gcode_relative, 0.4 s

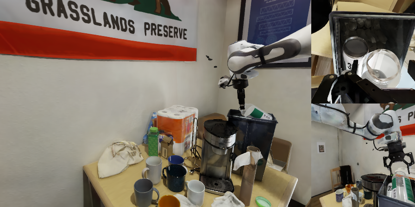R 632 -306 400, -9 -28 -96, 40 -89 23, 76. Camera 299 584 600, 76 -61 -22, -63 -78 0

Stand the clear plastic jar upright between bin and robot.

G91 G1 X0.3 Y-0.2 Z0.4 A0.0 B0.0 C0.0 S36.3
